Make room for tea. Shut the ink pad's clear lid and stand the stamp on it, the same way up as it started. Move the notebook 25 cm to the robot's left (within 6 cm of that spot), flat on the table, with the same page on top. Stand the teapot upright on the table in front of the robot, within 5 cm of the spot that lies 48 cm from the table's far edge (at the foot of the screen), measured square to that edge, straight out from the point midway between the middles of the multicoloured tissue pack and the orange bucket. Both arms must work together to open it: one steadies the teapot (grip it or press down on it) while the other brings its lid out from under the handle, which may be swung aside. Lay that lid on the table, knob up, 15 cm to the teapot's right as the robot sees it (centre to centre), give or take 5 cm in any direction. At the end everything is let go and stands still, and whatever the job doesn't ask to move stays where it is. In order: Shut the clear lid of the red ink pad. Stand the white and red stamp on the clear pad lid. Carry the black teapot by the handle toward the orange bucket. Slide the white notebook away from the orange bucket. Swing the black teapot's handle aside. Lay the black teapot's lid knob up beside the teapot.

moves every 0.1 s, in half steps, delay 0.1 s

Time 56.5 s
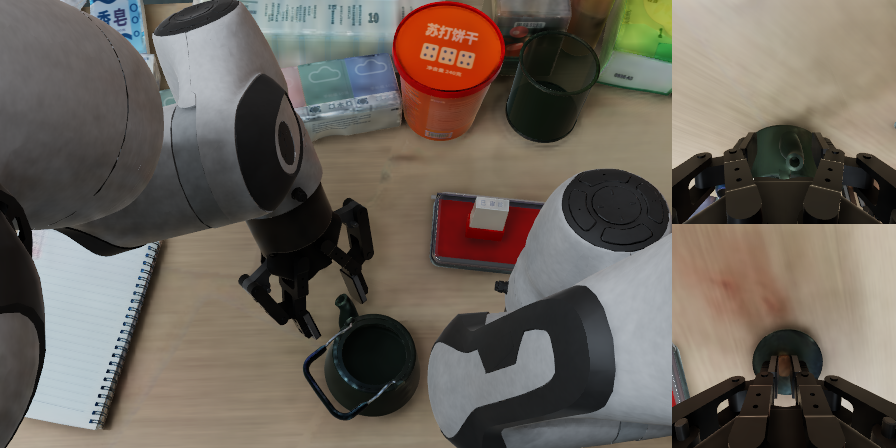C564 R545720320500600500482500402010e552563260 L500714331531587462577500564050e449573280

R500504498 L502496496
R500504498500500500534
R500504498500500500534
R500504498500500500533
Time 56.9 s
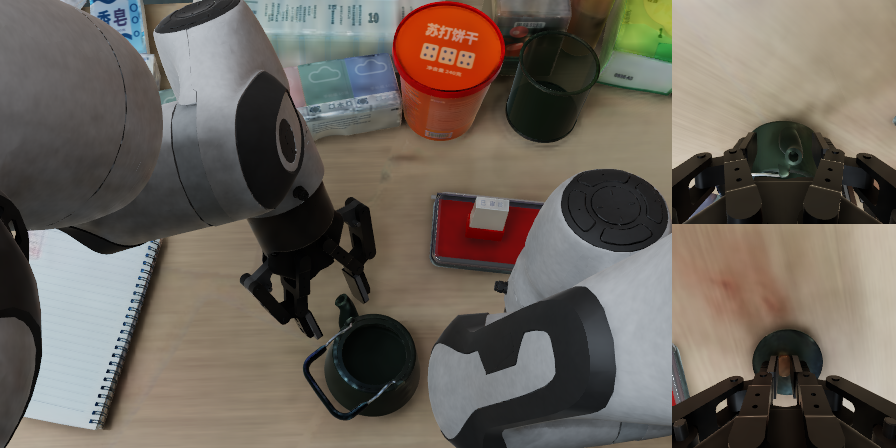C564 R545720321500600500482500402021e552563261 L500713331532587461577500564050e449572280

R500504496498500500524
R500502494498500500515
R500500494498500500506
hold
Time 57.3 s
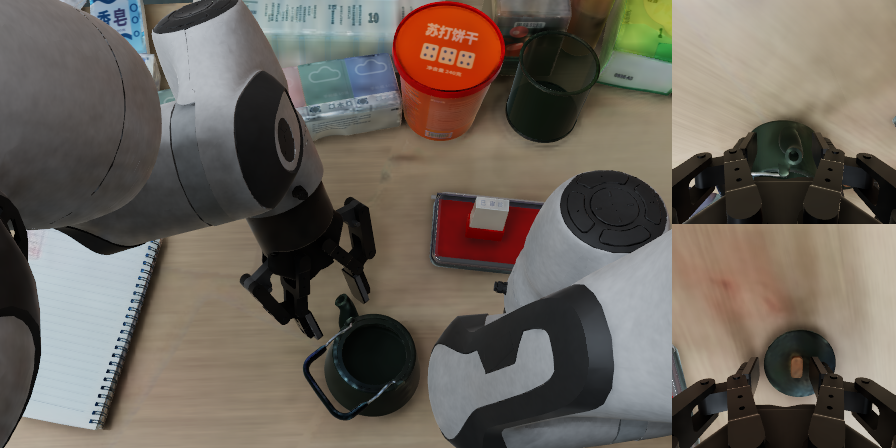C564 R545721320500600500482500402045e552563261 L500713331532586461576500564050e448572280

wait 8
R500482496 L494486508
R502464496 L489472513
R504440494498500500540 L483452521
R508416492498500500540 L479436527
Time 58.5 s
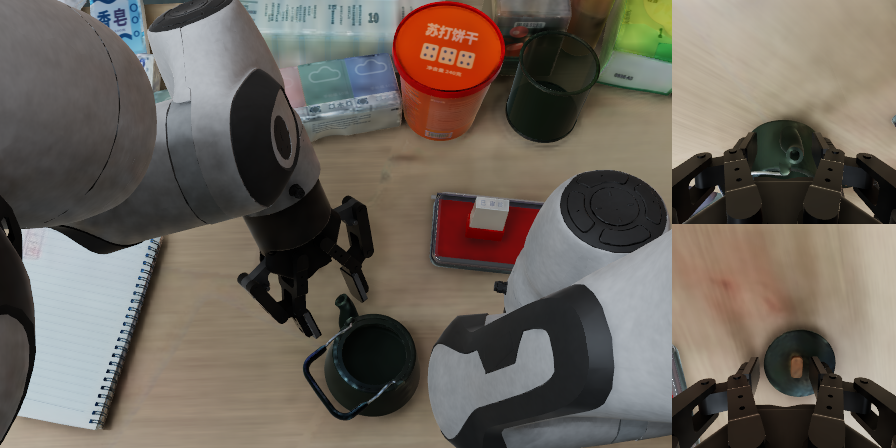C564 R545720320500600499482499402049e552562259 L499711331533586461576500565050e447571279

R517378489500500500536 L474418533502502502535
R525348485502500500528 L468406536502502504535
R529334478502500502519 L464392538500502506532
R532330470504500504510 L462384538500500508523
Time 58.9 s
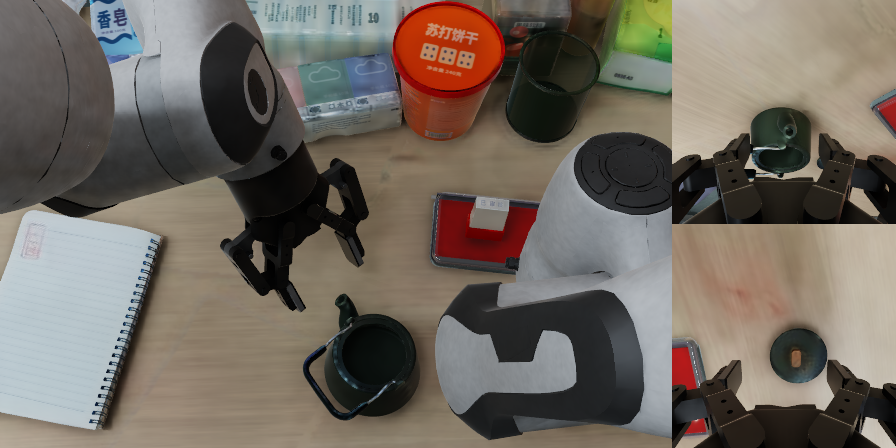C564 R548706321502600498481499402084e553558246 L497699336535585462577497564071e444568274

R526360463 L466402532500498508514
R520390461 L473424525500498508505
R510432460 L481458513497498510500
R504462466 L486482507497498510500
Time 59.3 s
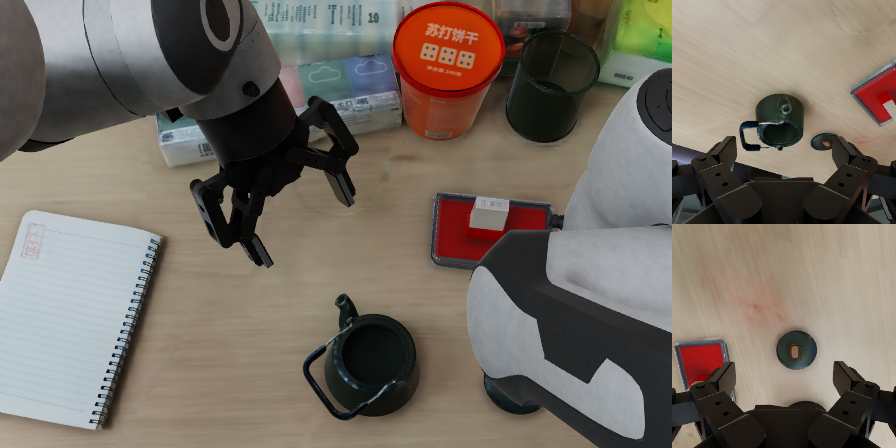C564 R552689320502600500481500402085e554555229 L493686340536585462577496564085e441564269

R500478470498496504500 L490496503497498510500
R497486474498496506500 L492500504497498510500
R497484476 L490500503497498510500
R497484478 L490500505497498510500
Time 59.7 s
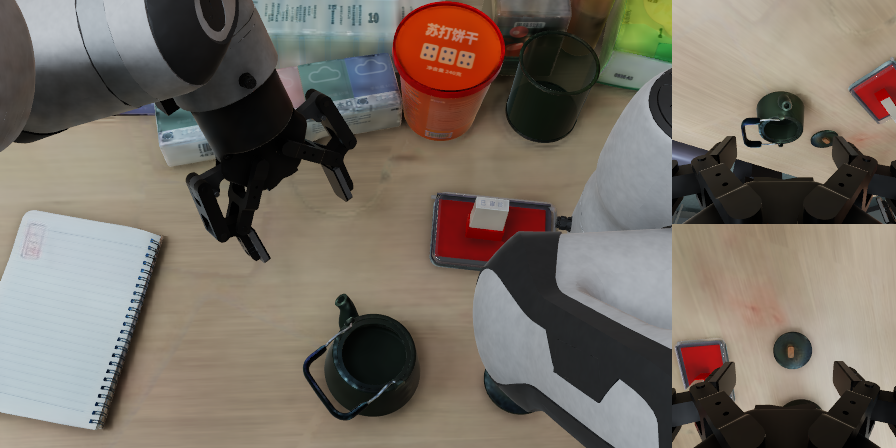C564 R552689319502600499481500402085e554555225 L493685340535586462577497564085e441564269

R499484482 L494500506498498508500
R501484488 L498500506
R498488494 L502500504
R498494496 L502502502
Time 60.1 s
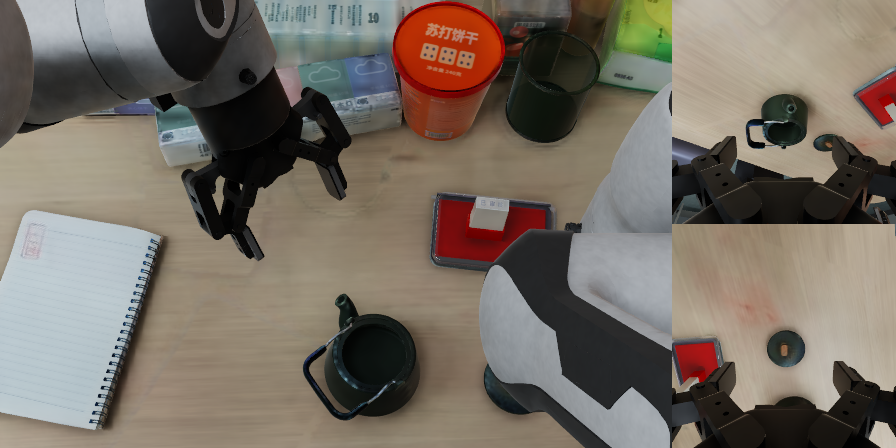C564 R552687317500600499482499402085e554555222 L492685340533586462576500565085e441564269

L502504502
L502504502
R500504502 L502504502
R500504504
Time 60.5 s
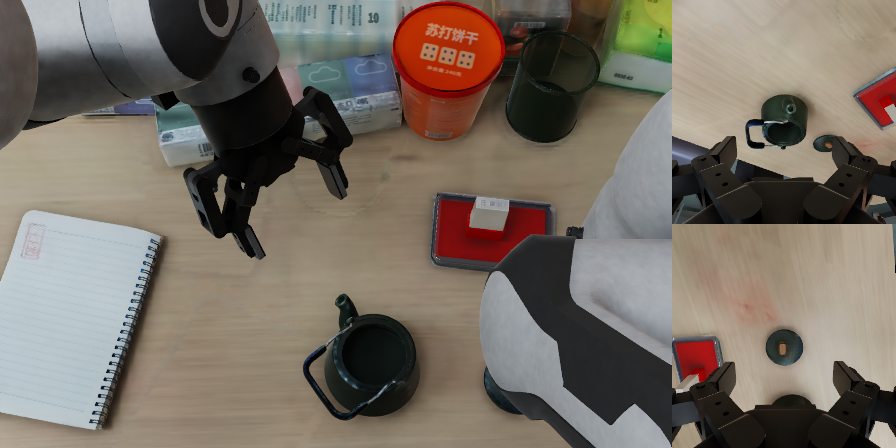C564 R551686316500600500483499402085e554555220 L492685340532586461576501565085e441564269

R500504504
R500504504
R500504504
R500504504
R500504504
R500502504
R500502506
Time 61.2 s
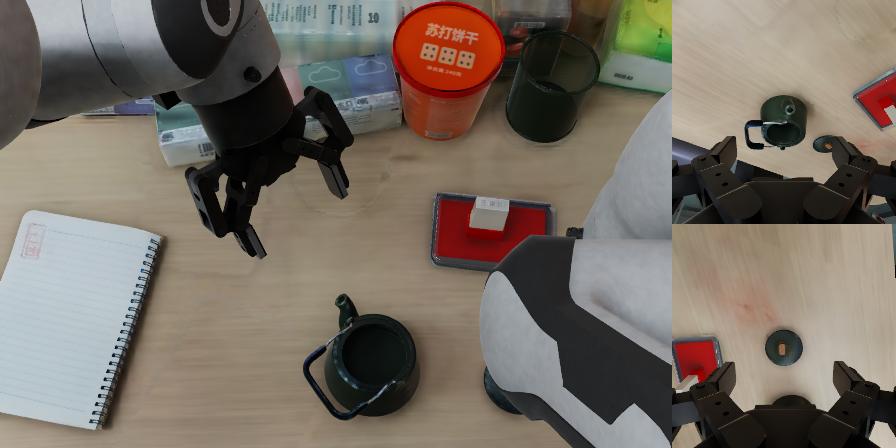C564 R551686316500600499483499402085e554555221 L492685341532586461576501565085e442565269

R500500506
R500500506
R500498508
R500498506
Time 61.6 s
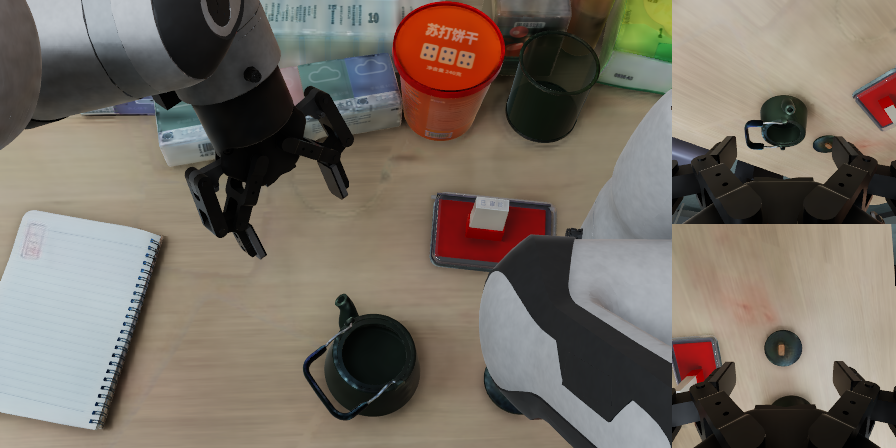C564 R551687316500600499483499402085e554555221 L492685341532586461576501565085e442565269

R500498506
hold
hold
hold
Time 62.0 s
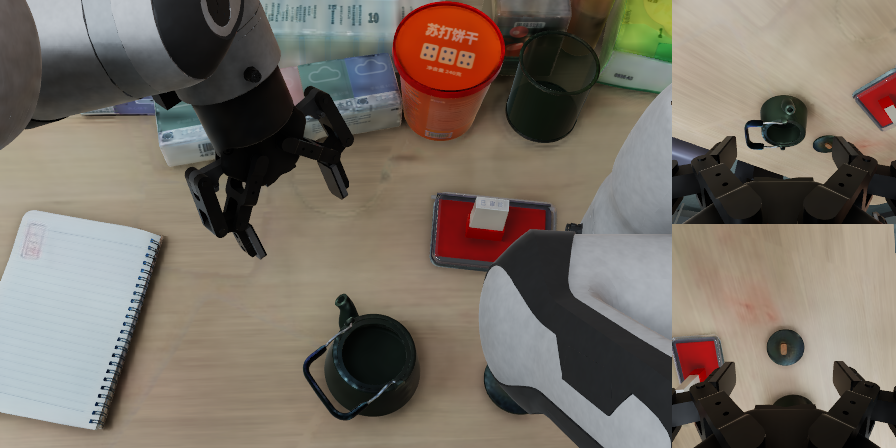C564 R551686317500600499483499402085e554555221 L492685341532586461576501565085e442565269

hold
hold
hold
hold
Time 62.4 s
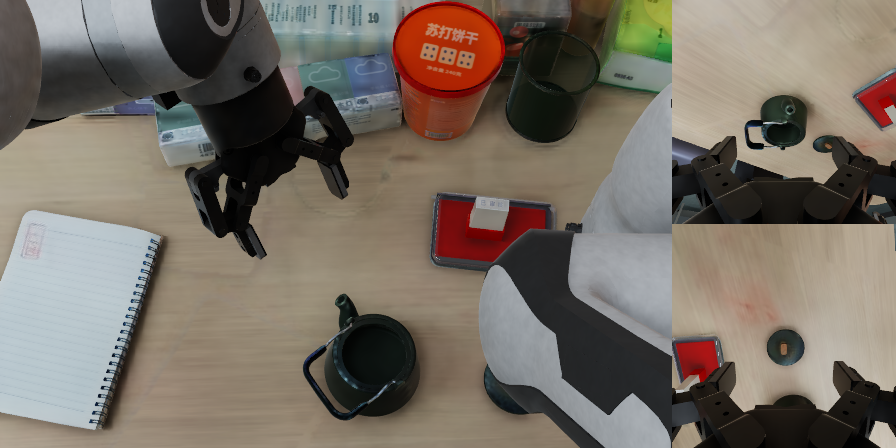C564 R551686317500600499483499402085e554555222 L492685341532586461576501565085e442565269

hold
hold
hold
hold
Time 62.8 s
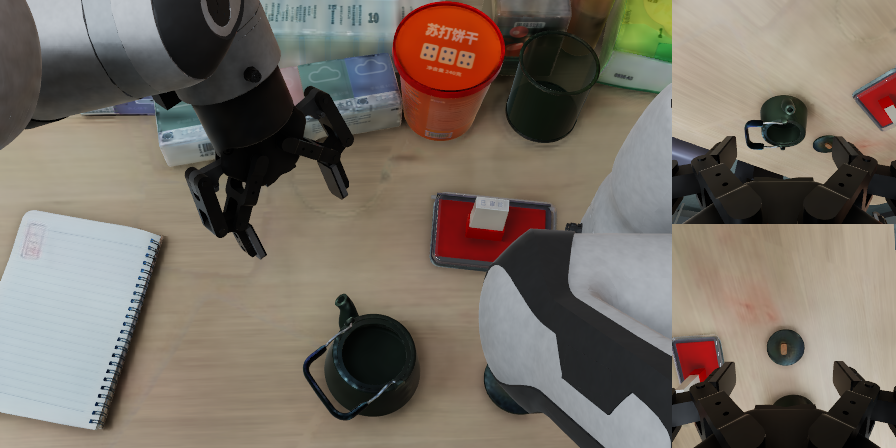C564 R551686317500600499483499402085e554555222 L492685341532586461576501565085e442565269

hold
hold
hold
hold
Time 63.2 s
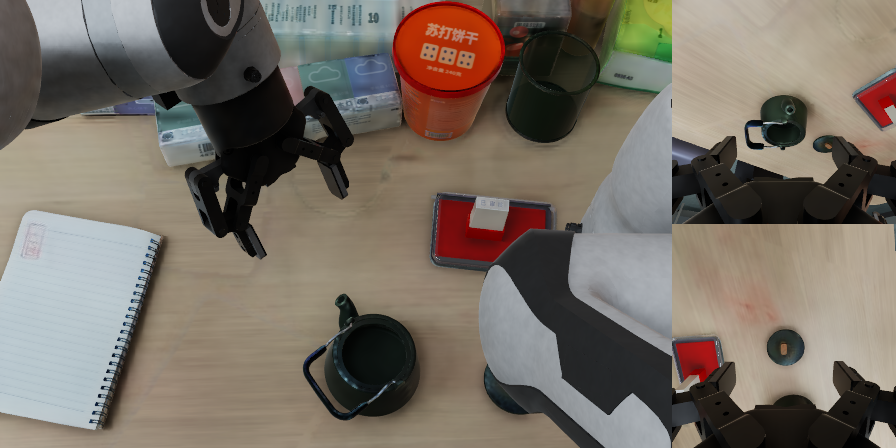C564 R551686317500600499482499402085e554555222 L492685341532586461576501565085e442565269

done
